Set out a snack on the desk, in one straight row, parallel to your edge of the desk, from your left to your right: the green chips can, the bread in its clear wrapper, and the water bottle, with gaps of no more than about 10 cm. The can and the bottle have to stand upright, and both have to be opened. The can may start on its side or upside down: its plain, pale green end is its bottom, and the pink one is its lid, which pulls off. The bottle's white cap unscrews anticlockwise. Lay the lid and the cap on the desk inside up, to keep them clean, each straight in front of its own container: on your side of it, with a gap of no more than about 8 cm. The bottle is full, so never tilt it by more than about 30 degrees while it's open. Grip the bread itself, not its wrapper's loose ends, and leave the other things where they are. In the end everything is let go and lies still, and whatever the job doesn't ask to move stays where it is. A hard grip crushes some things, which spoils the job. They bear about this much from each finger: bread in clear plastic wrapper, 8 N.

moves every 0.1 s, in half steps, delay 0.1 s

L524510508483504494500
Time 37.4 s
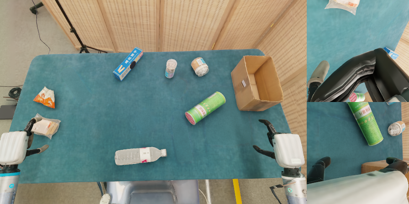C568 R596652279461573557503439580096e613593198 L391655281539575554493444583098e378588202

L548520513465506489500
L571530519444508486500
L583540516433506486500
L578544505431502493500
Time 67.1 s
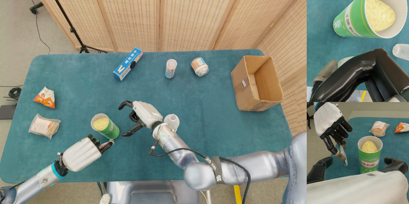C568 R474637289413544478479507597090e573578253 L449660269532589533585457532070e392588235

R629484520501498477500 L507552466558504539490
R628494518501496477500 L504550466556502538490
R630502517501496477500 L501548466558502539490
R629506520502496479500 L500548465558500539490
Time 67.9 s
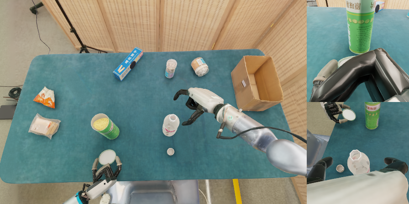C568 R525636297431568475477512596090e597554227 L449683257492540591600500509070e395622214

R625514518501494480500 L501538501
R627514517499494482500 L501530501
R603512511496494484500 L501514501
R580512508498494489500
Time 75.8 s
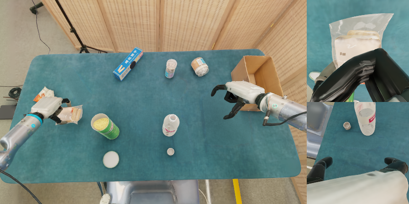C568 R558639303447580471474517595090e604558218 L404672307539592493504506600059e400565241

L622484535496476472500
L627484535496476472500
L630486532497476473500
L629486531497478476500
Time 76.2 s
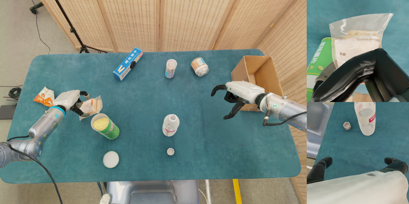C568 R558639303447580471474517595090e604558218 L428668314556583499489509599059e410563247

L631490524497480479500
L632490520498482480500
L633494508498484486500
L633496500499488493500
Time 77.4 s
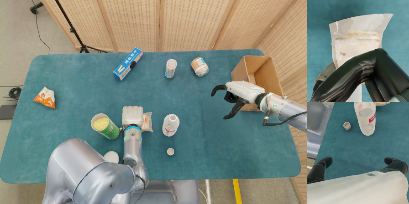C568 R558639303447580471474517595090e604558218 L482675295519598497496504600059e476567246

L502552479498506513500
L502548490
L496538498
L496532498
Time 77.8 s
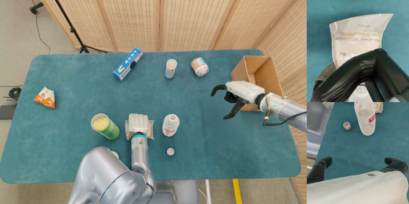C568 R558639303447580471474517595091e604558218 L484684291511599495500505600059e482576244

L497518500
L499508499
L497502497
L497502497
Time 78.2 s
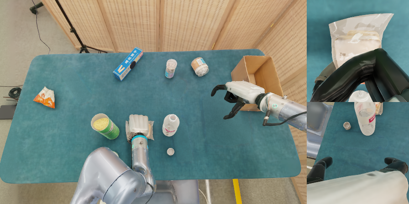C568 R558639303447580471474517595091e604558218 L484687291511599496500505600059e482579244

L497504497
L497504497
L497502497
L497502497
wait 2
L500502497500498500525
L500502497500498500525
L503500500500500500514
L504496504501500499505
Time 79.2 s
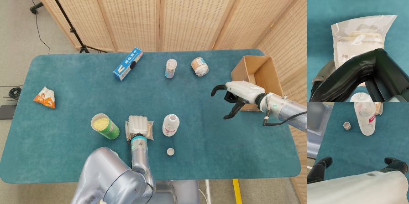C568 R558639303447580471474517595091e604558218 L483688290511599495499505600074e482580244

L503498503
hold
hold
hold
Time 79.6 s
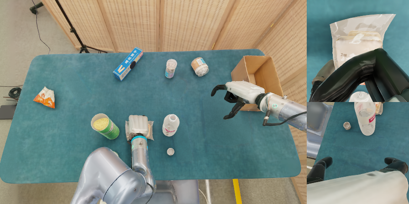C568 R558639303447580471474517595091e604558218 L483688291511599496499505600075e482579244

hold
L500484500
L500466500
L500444503501502501500
L501434501
L494430497504524499518
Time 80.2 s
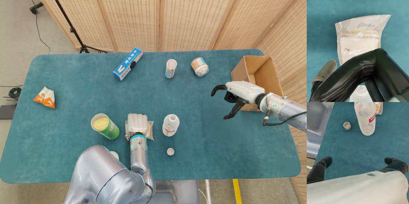C568 R558639303447580471474517595091e604558218 L483680290510599495499505600075e480573245

L486434491506546497518
L476444489506554500511
L479452492506550497505
L479460489506548497500
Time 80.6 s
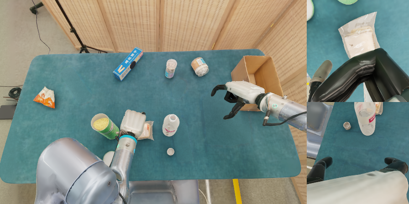C568 R558639303447580471474517595091e604558218 L481668289511599496529501596090e472563247

L479464489506546497500
L475464490503542494500
L469462490502538493500
L452460490502530490500
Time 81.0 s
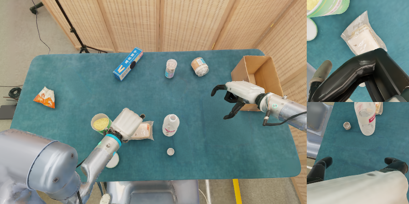C568 R558639303447580471474517595091e604558218 L476660287513599495557497582090e457559252

L441458489501526486500
L415452494499508479500
L395448496495494474500
L381452498494476473500
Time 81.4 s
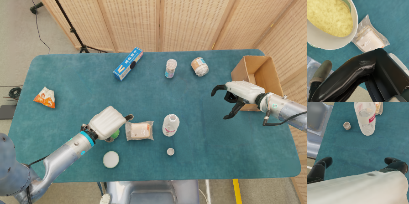C568 R558639303447580471474517595091e604558218 L464651285526596492566488574090e436555252

L378458501496464472500
L380462502494456467500
L378462503496454469500
L397468503498462474500
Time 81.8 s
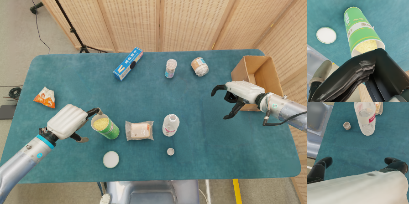C568 R558639303447580471474517595091e604558218 L440642285549587498540479589090e416553246

L416476501499470479500
L456488500500484489500
L486496499
hold
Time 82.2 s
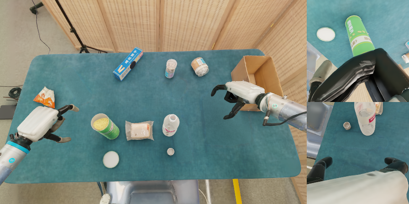C568 R558639303447580471474517595091e604558218 L426638286559581507522476595090e407554242

hold
hold
hold
hold
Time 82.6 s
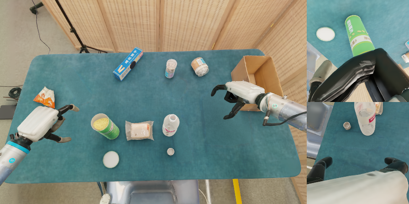C568 R558639303447580471474517595091e604558218 L426638286559581507521476595090e407554242

hold
hold
hold
hold
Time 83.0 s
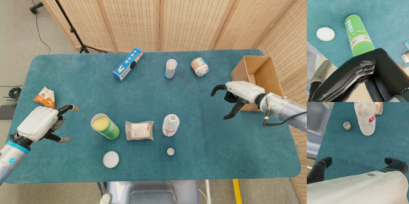C568 R558639303447580471474517595091e604558218 L426638286559581507521476595090e407554242

hold
hold
hold
hold
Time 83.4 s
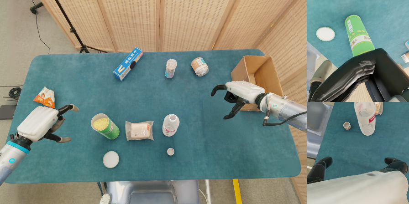C568 R558639303447580471474517595091e604558218 L426638286559581507521476595090e407554242

done
